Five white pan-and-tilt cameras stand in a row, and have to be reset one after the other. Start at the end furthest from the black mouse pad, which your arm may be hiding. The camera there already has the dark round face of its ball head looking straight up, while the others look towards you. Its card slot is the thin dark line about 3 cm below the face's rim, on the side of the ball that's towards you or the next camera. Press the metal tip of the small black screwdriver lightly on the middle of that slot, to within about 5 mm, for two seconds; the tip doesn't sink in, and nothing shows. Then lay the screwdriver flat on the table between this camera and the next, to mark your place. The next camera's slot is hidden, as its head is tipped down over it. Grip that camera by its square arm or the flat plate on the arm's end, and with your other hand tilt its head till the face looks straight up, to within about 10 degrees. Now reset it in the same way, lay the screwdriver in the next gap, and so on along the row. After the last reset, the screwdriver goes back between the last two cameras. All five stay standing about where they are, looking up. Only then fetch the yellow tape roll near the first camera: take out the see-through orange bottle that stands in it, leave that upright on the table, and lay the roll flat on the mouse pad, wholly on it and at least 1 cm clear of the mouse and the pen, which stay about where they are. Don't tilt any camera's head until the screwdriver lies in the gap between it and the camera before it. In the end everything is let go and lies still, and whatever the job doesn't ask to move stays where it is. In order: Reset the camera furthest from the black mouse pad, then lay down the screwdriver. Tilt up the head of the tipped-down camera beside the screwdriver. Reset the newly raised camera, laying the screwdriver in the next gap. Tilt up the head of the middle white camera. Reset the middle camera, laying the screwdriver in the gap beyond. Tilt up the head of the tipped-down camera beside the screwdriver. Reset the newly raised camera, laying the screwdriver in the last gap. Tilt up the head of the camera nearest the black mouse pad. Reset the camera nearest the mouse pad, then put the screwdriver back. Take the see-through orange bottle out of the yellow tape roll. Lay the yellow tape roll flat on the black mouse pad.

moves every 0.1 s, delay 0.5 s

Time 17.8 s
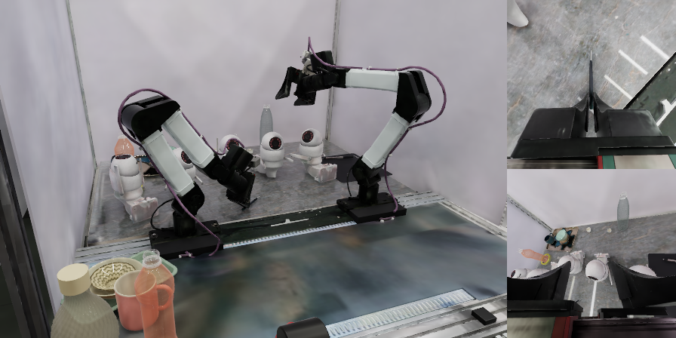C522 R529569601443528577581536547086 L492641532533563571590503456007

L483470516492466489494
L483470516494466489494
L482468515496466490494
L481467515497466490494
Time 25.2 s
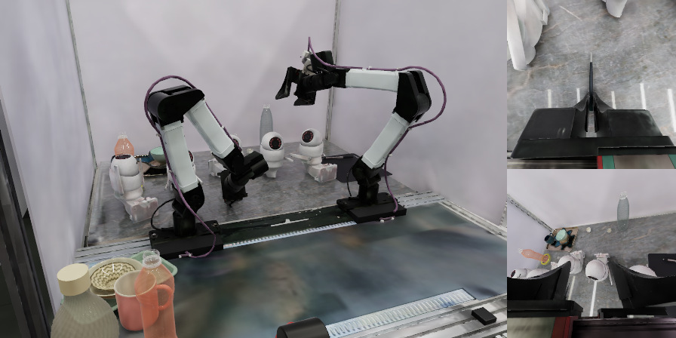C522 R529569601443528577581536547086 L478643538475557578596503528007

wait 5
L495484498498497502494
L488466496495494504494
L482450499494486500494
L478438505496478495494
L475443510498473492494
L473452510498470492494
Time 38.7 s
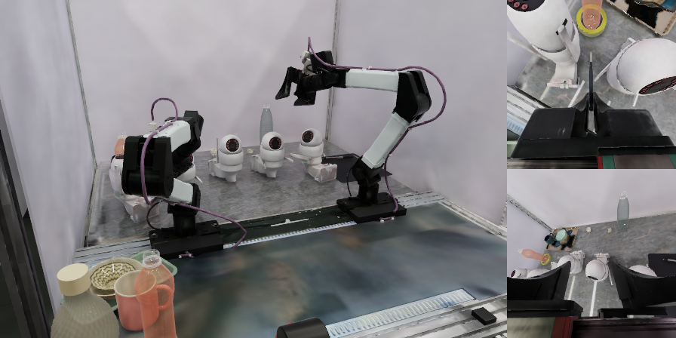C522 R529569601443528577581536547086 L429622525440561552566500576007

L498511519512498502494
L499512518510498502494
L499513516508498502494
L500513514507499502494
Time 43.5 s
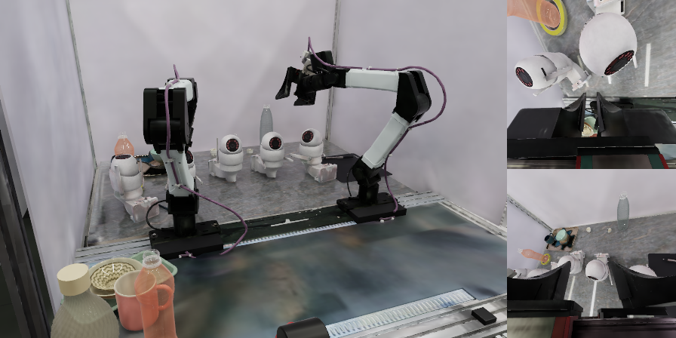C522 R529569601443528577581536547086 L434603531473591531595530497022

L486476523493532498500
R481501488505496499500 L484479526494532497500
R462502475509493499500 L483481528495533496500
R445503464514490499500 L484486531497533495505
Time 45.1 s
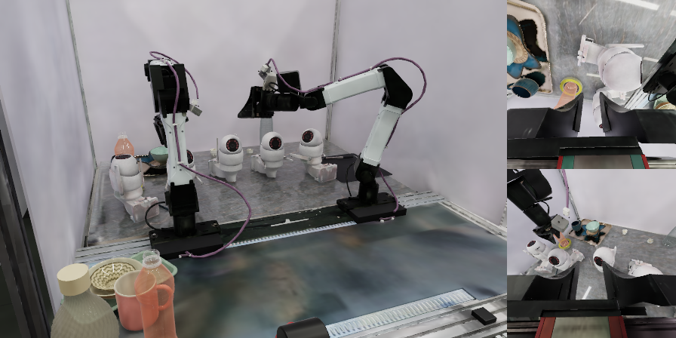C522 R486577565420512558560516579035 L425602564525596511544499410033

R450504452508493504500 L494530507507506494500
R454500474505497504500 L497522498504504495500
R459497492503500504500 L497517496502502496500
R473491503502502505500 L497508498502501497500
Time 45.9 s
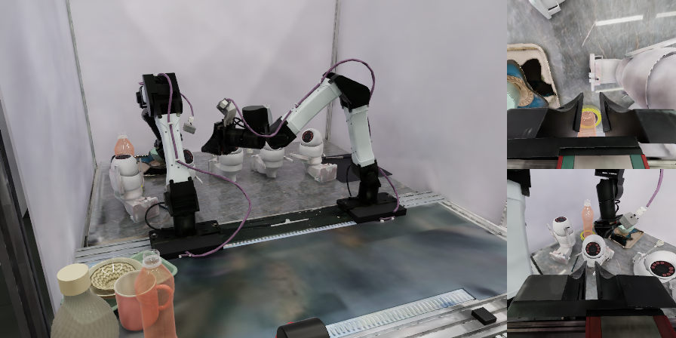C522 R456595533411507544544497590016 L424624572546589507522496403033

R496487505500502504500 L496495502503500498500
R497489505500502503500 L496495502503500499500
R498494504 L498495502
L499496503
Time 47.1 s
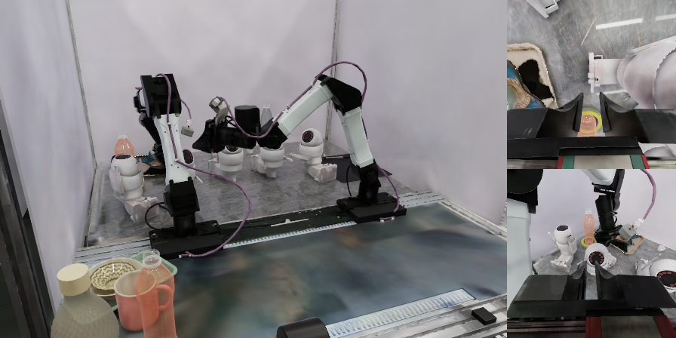C522 R452591535411502546546498589016 L423626572548587509522498402033

L499497501
L500498500
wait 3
R496501503 L499509500501499500500
R491501507 L498519502502498501500
R487501509 L498525501
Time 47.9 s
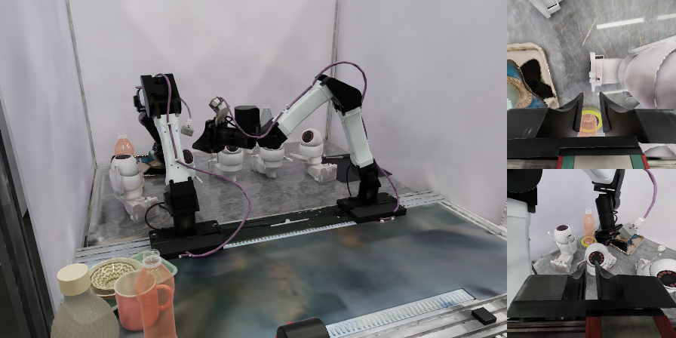C522 R452591535411502546546498589016 L423626573548587510522499402033

R485501512 L499528498
R485501513 L500524497499498500500
R485501511500497499500 L502522493497498499500
R484501510500497499500 L502517493497498498500
R484501509500497499500 L502513493497498498500
R484502509500497499500 L502510494497498498500
R484503509500497499500 L502510494497499498500
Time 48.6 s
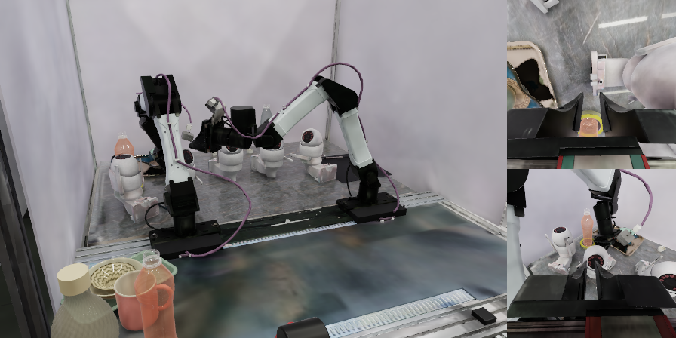C522 R448592538412501548548498588016 L423631573547588512522501402033

R485503509500497499500 L503509494496499498483
R484503510500497499500 L503509493496499498483
R484503510 L503509494496499498480
R484503509 L502508497498499499491
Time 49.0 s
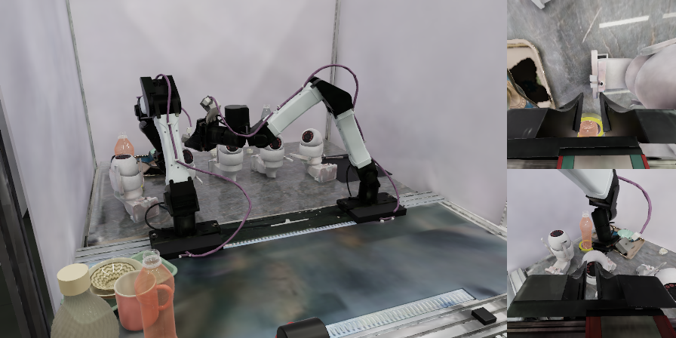C522 R444592541412501548548499588016 L422633573546588512523502403033

R484504509 L501506498498499499491
R485505509 L501505500499500500495
R489504506 L501505500499500500495
R494502503 L501505500499500500495
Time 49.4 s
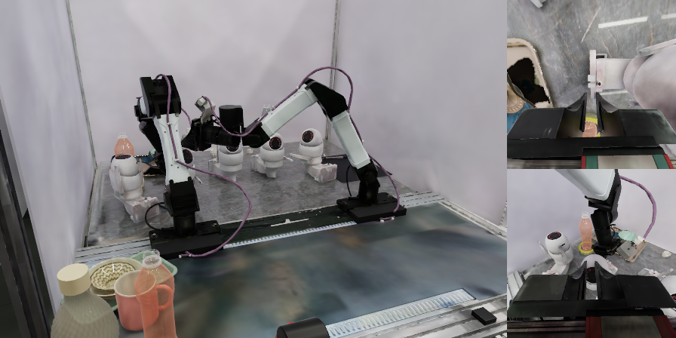C522 R439593545412501547547499588016 L423634572547588511523500403015

R497500501 L501505500
R498498499 L500505500
R498498500 L500505500
R498498500 L501505500
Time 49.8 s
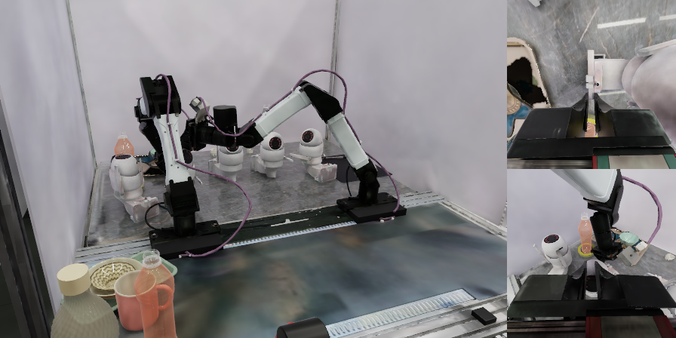C522 R435594548412502547547499588016 L423634572547587511523499403010

R499498500 L501505500
L501505500
L500505500
L500505500
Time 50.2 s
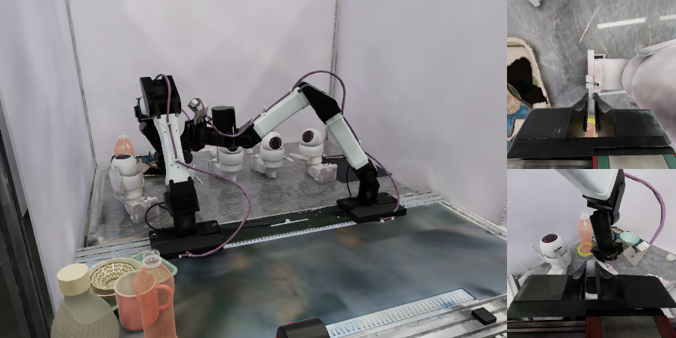C522 R435595548411502546546498589016 L423634572547587511523499403010

L501505500
L501505500
R501506501500500499500 L501504500499500500490
R502513502 L500502500
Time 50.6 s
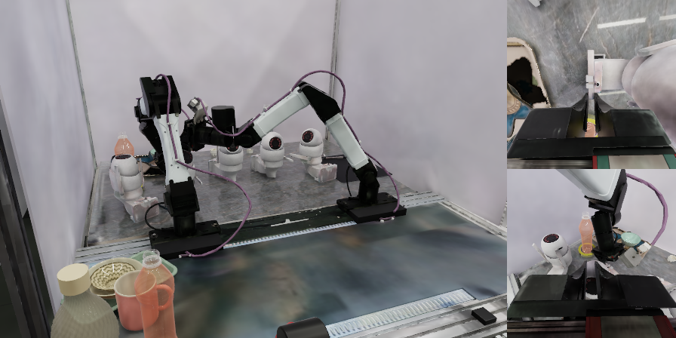C522 R434595547411503545545498589016 L423634572547587511523499403010

R503523502500500495500 L500502500
R504534503500500493500 L500502500
R506549502500500488500 L501502500
R509562501501500484500 L501502500
R509556500501500485500 L500502500
R510554500500500485500 L500502500
R506554503500501485500 L500502500
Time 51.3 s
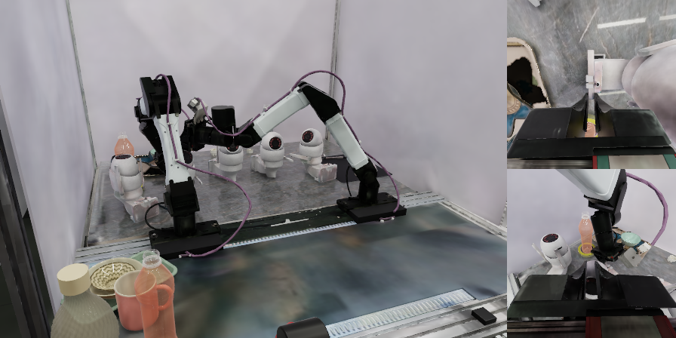C522 R434595548411503545545498589016 L423634572547587511523499403010

R502554506500501486500 L500502500
R498553509500501486500 L501502500
R494553512500501486500 L500502500
R493553513500500485500 L500502500
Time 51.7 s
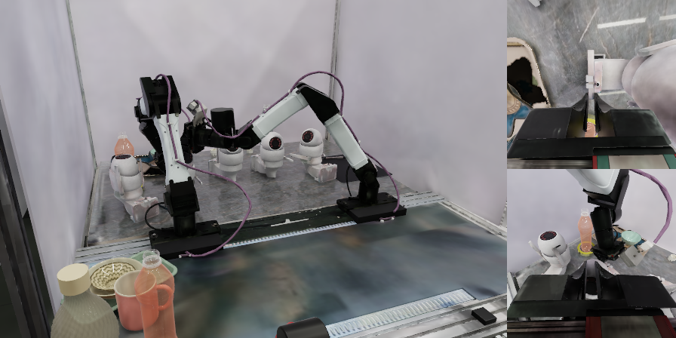C522 R434597548411504545545498589016 L423634572547587511524499403010

R493553513500500485500 L500502500
R494554512500500484500 L500502500
R494554512500500484500 L500502500
R494554512500500484500 L500502500
R494554512499501484500 L500502500
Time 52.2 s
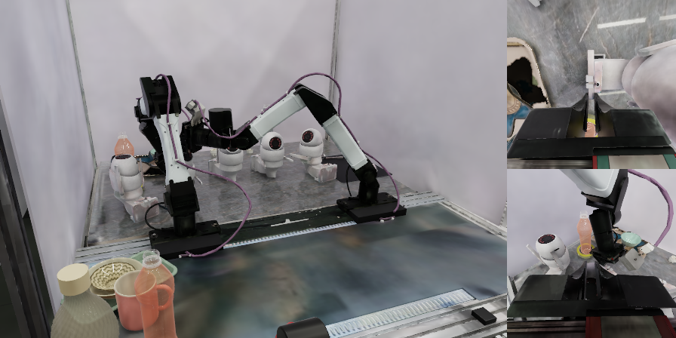C522 R431596551411502546546498589016 L423634572547587511524499403010

R498553509499501484500 L500502500
R502552505499501485500 L500502500
R505551503499501485500 L500502500
R506551502500501485500 L500502500
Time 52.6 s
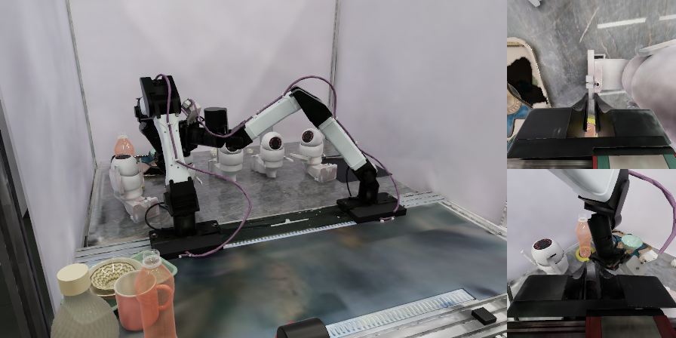C522 R426597554411501545545499589016 L423634572547587511524499403010

R506551502500501485500 L500502500
R506551502500501485500 L501502500
R506548502499501486500 L500502500
R506549502499501486500 L500502500
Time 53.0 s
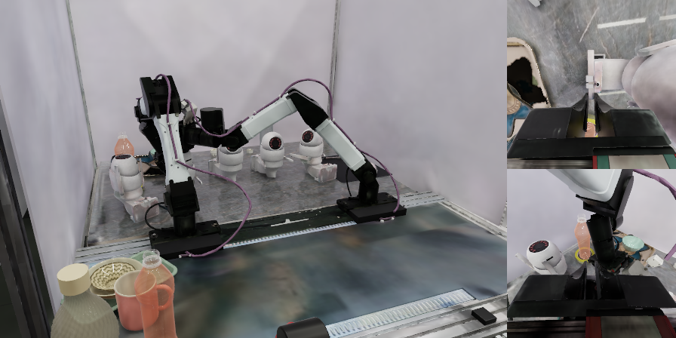C522 R425597555411502545545498589016 L423634572547587511524499403010

R504548503499501486500 L500502500
R502548505499501486500 L500502500
R502548505499501486500 L500502500
R503547504499500486500 L500502500
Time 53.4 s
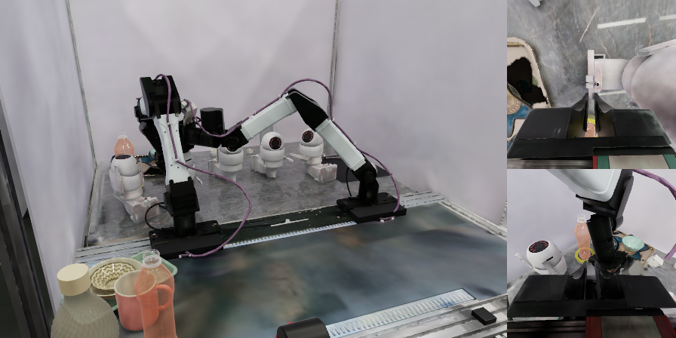C522 R424598556411502545545498589016 L423634572547587511524499403010

R504534501500500489500 L500502500
R504521500500500491500 L500502500
R504509499500500494500 L500502500
R503497498500500497500 L500502500
R502486497500500500500 L500502500
R501475497500500503500 L500502500
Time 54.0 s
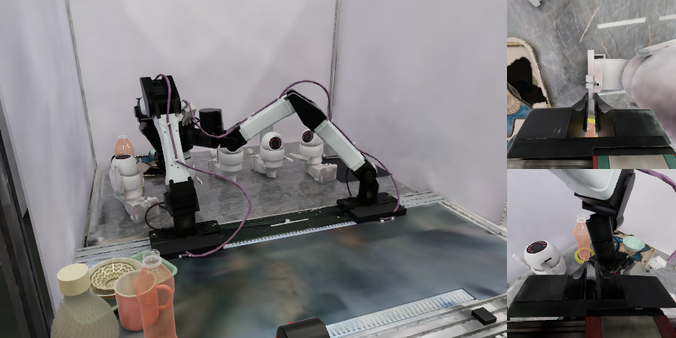C522 R423598556411502545545498589016 L423634572547587511524499403010

R516471490499500502500 L500502500
R532468484499501502500 L501502500
R552473480496502497500 L500502500
R565477480494503493500 L500502500
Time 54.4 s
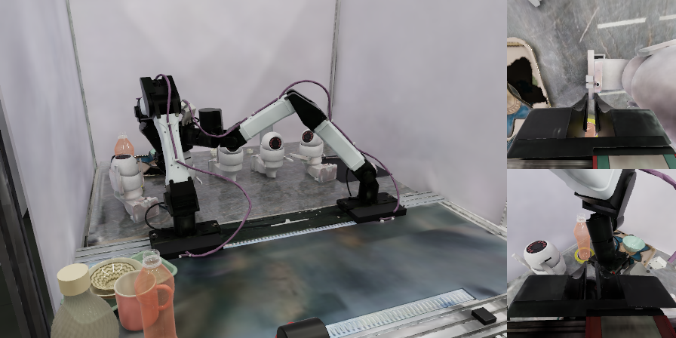C522 R423598556411503545545498589016 L423634572547587511524499403010

R569478476493503491500 L500502500
R571482476493503491500 L500502500
R564477479494502495500 L500502500
R557472481495501499500 L500502500
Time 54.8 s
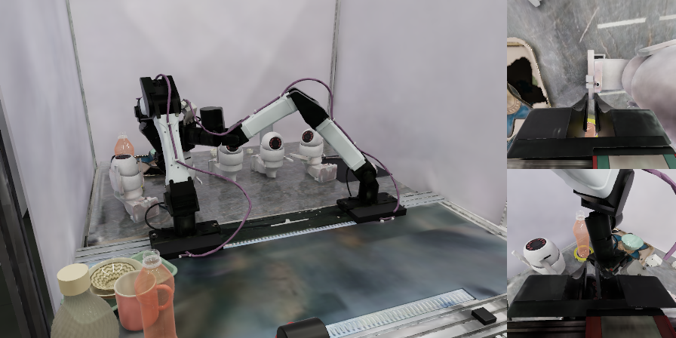C522 R429598556411507545545496589016 L423634572547587511524499403010

R537475487497501502500 L500502500
R523482492498502503500 L500502500
R512490496498502503500 L500502500
R509497497 L500502500
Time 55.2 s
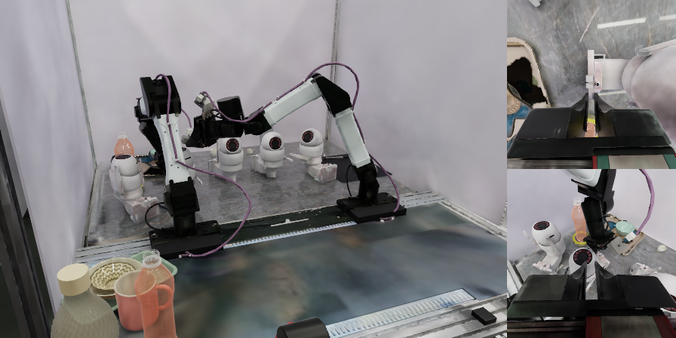C522 R449594549413520545545495589016 L423634572547587511524499403010

R509496497499502502500 L500502500
R508494497499501503500 L500502500
R507492497499501503500 L500502500
R504487498499501505500 L500502500
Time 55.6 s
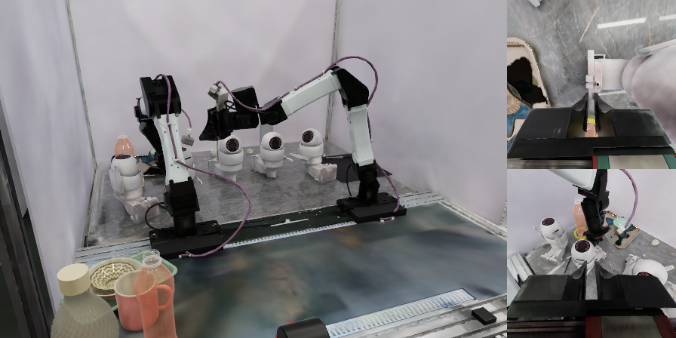C522 R456589547413521544545497589016 L423634572547587511524499403010

R502485499499501505500 L500502500
R500490500500501503500 L500502500
R499497500 L500502500
R498502500 L500502500
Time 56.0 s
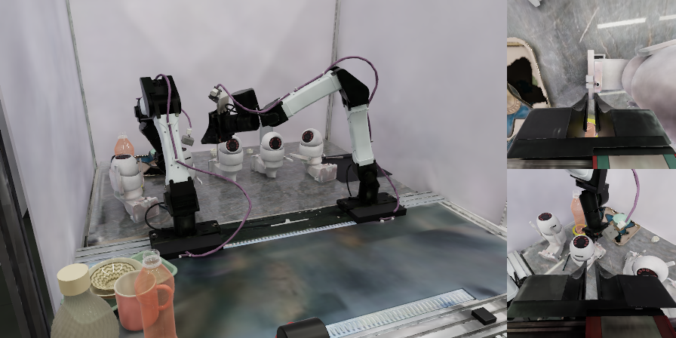C522 R458591546414523545545497589016 L423634572547587511524499403010

R498502499 L500502500
R498502499 L500502500
R498503499 L500502500
R498502500 L500502500
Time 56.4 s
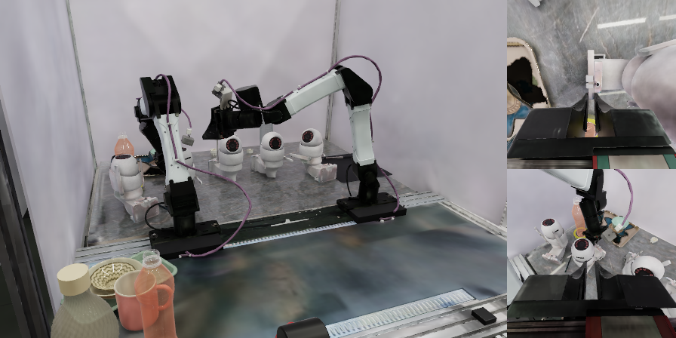C522 R459587546413520546547499588016 L423634572547587511524499403010

R498502500 L500502500
R498502500 L500502500
R498502500 L500502500
R498502500 L500502500
R498502500 L500502500
R498502500 L500502500
R499502500 L500502500
L500502500
L500502499
L500502500
L500502500
R522499509499501499500 L501502500499500500514
R545499519499503498500 L501502501499500500510
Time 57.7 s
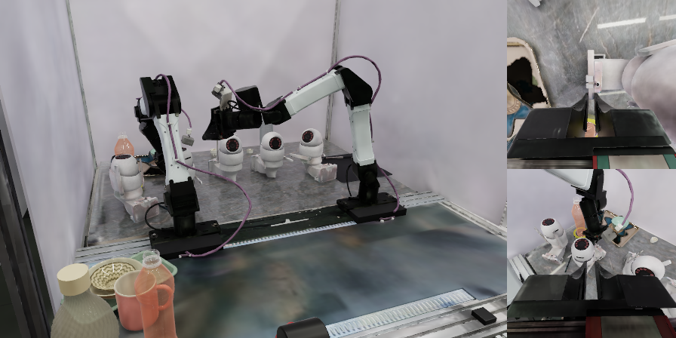C522 R459588546413520546547499588016 L423634572547587511524499403010

R568501527499505497500 L501502501499500500519
R580495531499506497500 L500498500500501500509
R581491532499506499500 L500493501502501501507
R579498530499506498500 L499492501
R579510528500506497500 L501482500501501500500
R578516527500506495500 L501472498500501500500
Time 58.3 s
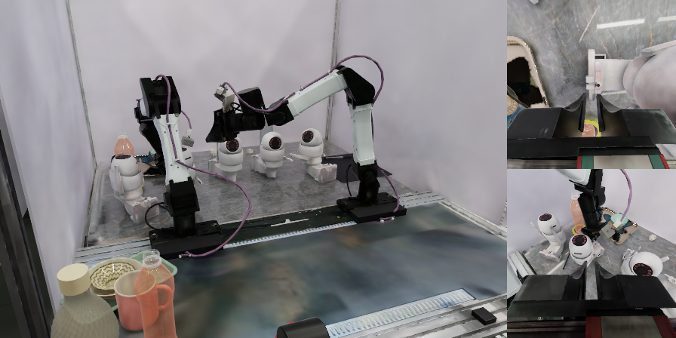C522 R470590549415523548549497587016 L423637572548587509525497403025

R575517526501507497500 L502460493496499499500
R573514524501507498500 L504450487493497499500
R563512521502507500500 L498440488493491506500
R554512518501507501500 L492433489494485513500
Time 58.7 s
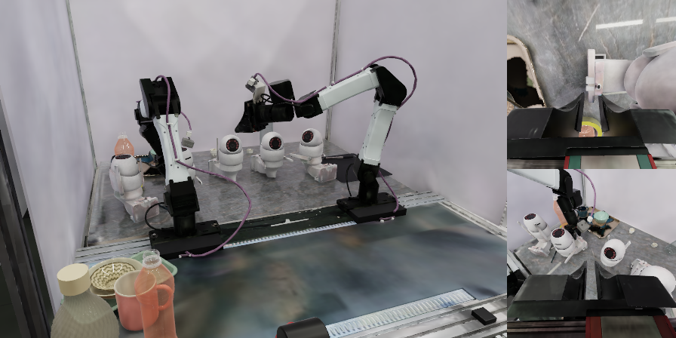C522 R491584558418520554555499584016 L423637572548587509525497403029

R533514510501504499500 L489428486498480520500
R517519504500501496500 L489426482501477524500
R506521500499499494500 L493435472502474524500
R504521500499499494500 L493444468503472523500
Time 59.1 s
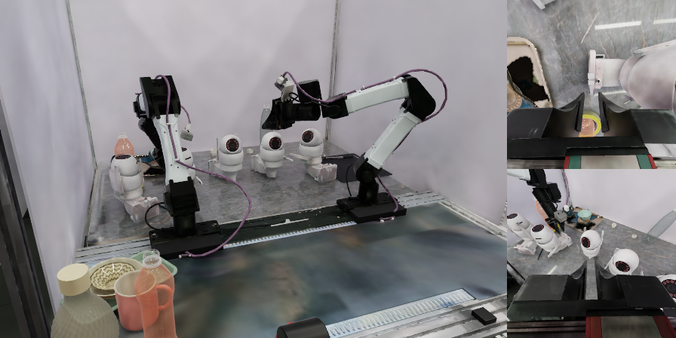C522 R513583567423516562563500578016 L423627572548587508527494404029

R503521500499499494500 L494458464502470520500
R503521500499499494500 L494471462501469518500
R503518500499499495500 L495480465502468516500
R502510500499500497500 L496483467504467515500
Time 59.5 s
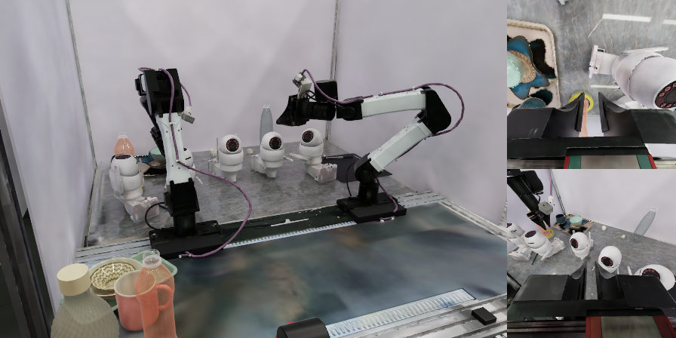C522 R521581570425510566566503575016 L421607570529594518545503411029

R501503500 L499487467505466514500
L501489468507465513500
L503494470508464511500
R500498500 L503498472509464510500
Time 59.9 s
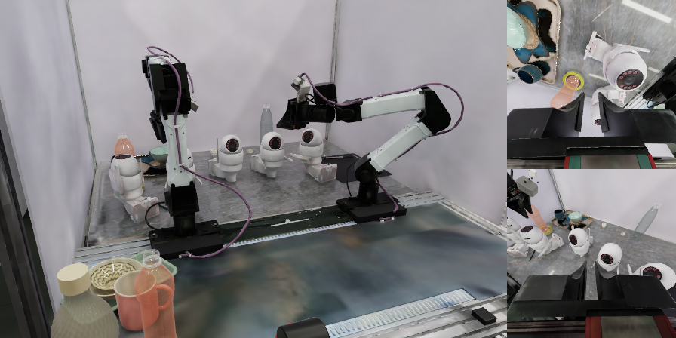C522 R521586570426515565566500575016 L423595558509597524565513425029

R500498500 L502502477510464509500
R500498500 L502506481511464509500
L501508486514465508495
R500498500 L500510490515466508495
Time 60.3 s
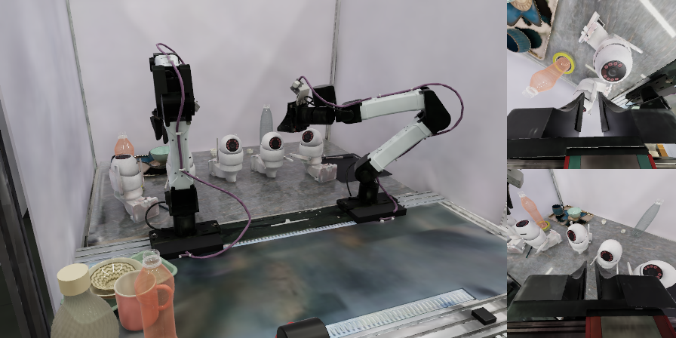C522 R522587570426516565566499575016 L427592544491596527584522450029

R500498500 L497509493518467507495
L495509496520467507500
L494509498521468507500
L493508500522469507500
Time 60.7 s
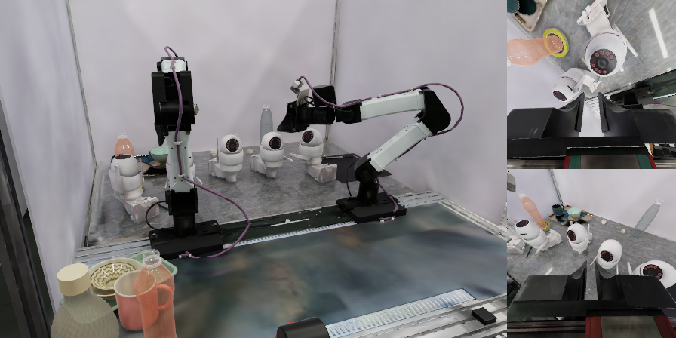C522 R522587570426516565566499575016 L431596536479594528593528477026

L492507501523470506500
R500498501 L490506502525470506500
L489505502526470506500
L488504503527470506500
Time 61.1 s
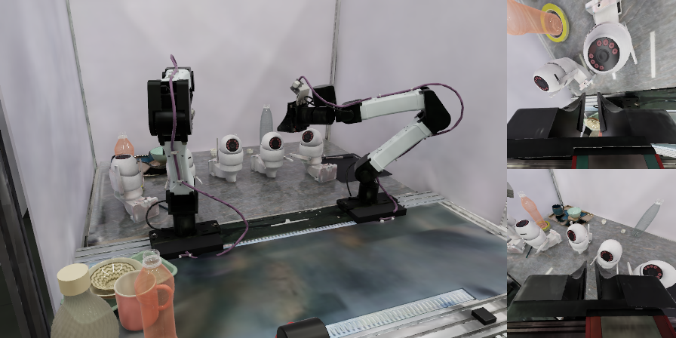C522 R522587570426516565566499575016 L433600531469590532595531503024

L487503504529471505500
L486503505530471505500
L486502507532472504500
L486502510534472503500
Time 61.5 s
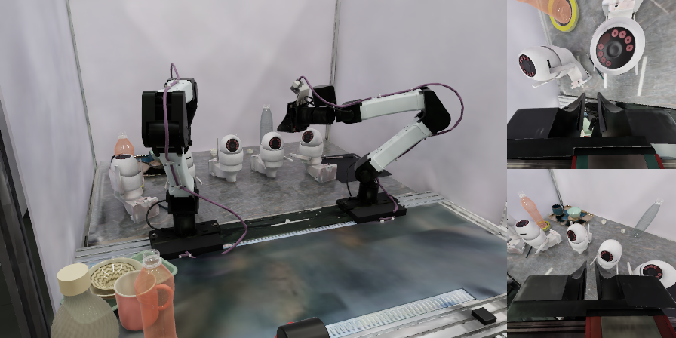C522 R522587570426516565566499575016 L433604528460583538590530531024

L487507514535475502500
L488513517534478501500
L489525514527484502500
L490534510520488503500
